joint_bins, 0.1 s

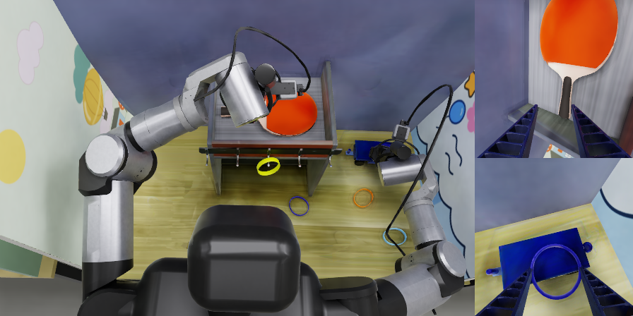R joints -30 -57 20 -72 -44 48 -62, 517 -492 92, 61 -18 -77, -28 -96 1, 63. L joints -112 32 -55 -73 73 95 109, 500 -37 441, 48 -14 -87, -88 -9 -47, 46. Camera -24 -26 1255, 41 2 -91, 2 -100 -2

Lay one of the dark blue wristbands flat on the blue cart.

123 131 128 136 129 127 128 54 128 128 128 128 128 128 128 117
